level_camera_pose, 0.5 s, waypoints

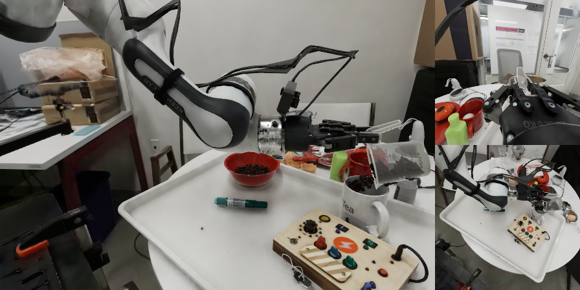R 285 194 457, 95 -4 -32, -32 -1 -95, 27. Camera 403, -3 39 92, 100 7 0
R571549364595496468468499405027

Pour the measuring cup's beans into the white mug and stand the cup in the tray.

R567548365591476466465500406000
